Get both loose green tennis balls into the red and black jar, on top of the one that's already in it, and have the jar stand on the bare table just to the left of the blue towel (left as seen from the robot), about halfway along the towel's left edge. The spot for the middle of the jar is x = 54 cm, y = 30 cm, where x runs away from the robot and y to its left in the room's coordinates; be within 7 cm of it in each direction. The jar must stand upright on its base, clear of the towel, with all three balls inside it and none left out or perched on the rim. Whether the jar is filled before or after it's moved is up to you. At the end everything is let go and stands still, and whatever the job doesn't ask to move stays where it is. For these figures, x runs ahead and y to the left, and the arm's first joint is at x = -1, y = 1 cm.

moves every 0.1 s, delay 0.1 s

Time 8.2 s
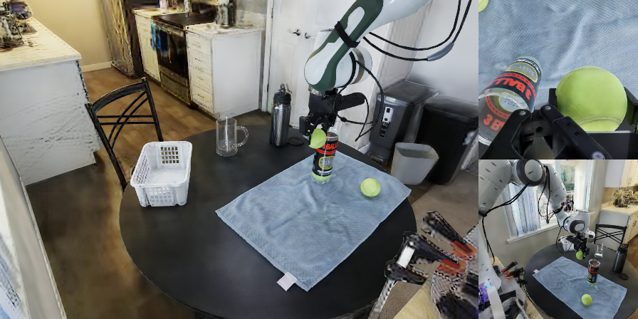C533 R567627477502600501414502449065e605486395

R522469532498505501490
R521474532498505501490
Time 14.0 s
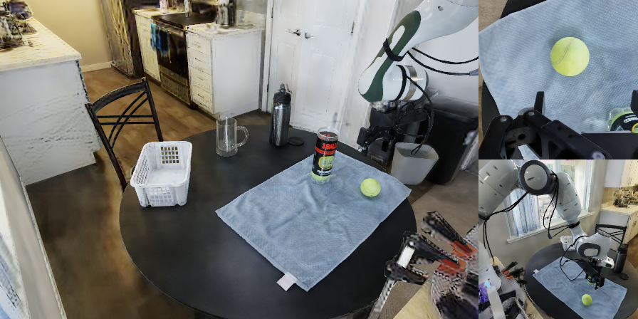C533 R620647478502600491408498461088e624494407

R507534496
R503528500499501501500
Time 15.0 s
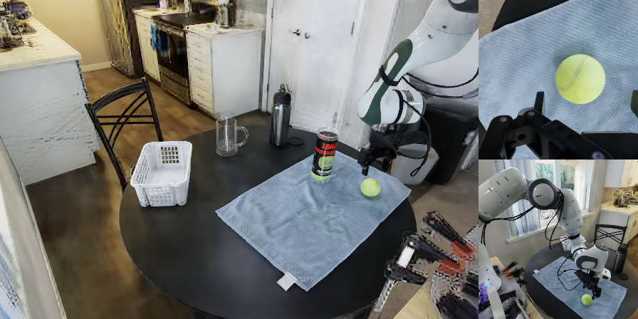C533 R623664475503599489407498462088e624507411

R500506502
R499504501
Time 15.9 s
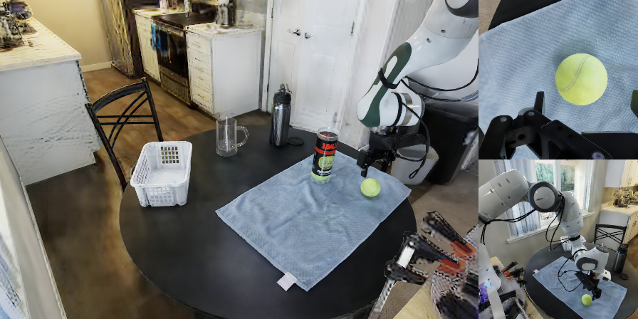C533 R622665476502599489407497463088e625508412

hold
hold
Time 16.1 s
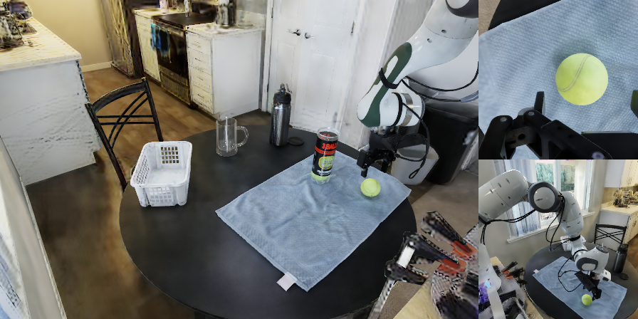C533 R622665476501599489407497463088e625508412

hold
hold
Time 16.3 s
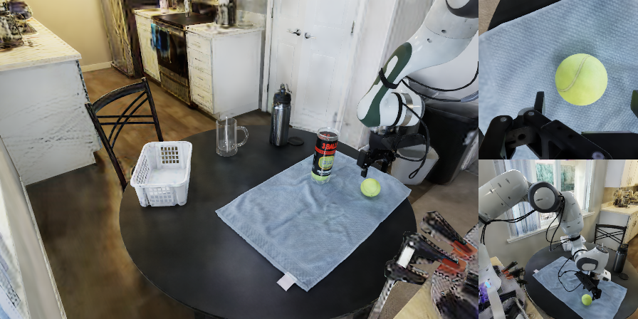C533 R622665476501599488407497463088e625508412

hold
hold
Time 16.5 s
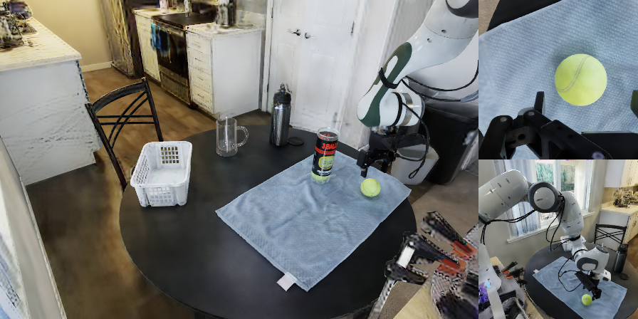C533 R622665476501599488407497463088e625509412

R501514498
R501529497
R500529498
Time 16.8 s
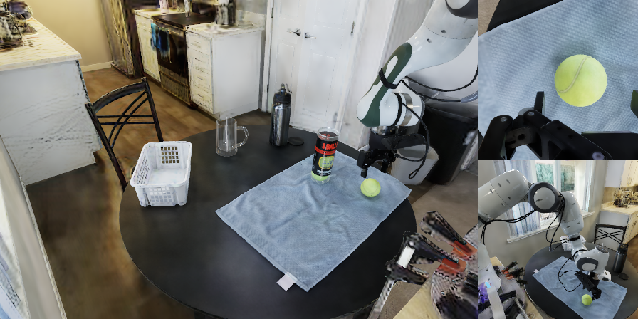C533 R622666475501599487407497463088e625509412

R500536499
R500538501
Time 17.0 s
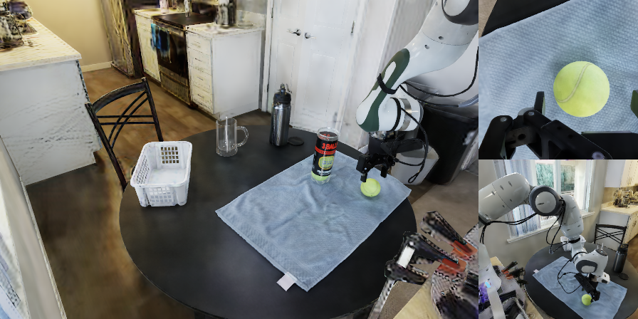C533 R622671474502599486407496463088e625513413

R500532504
R500525505503500500500
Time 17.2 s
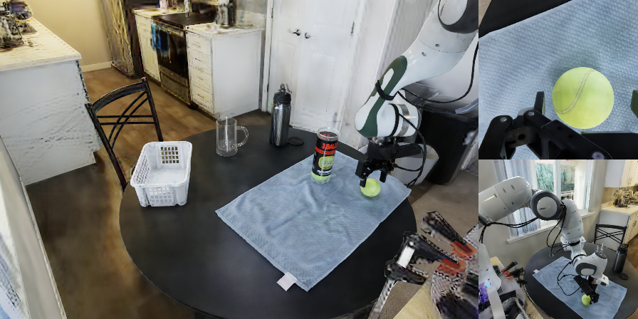C533 R622677472502599485407496463088e625518414

R500515507504501500500
R500508507504501501500
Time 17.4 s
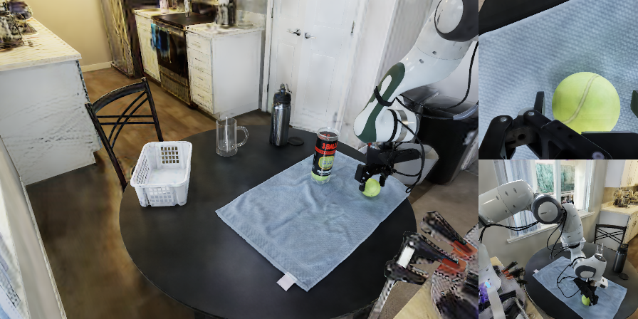C533 R622680472502599485407496463088e625520414

R500503507504501501500
R500501506503501501500
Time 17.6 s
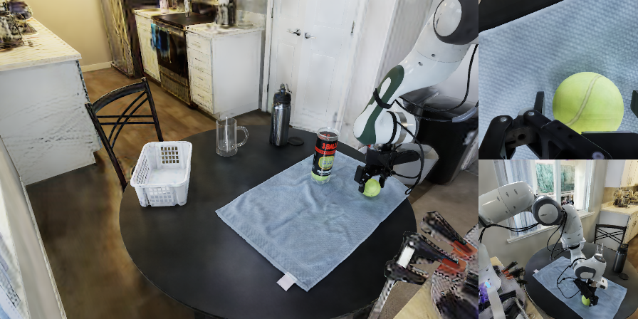C533 R622680473502599486407496463088e625521414

R500501505
R500502505
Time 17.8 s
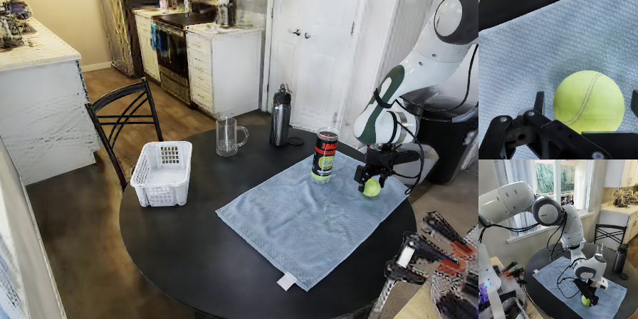C533 R622680473501599486407496463088e625521414

R500502503502500500460
R500502501502500500460
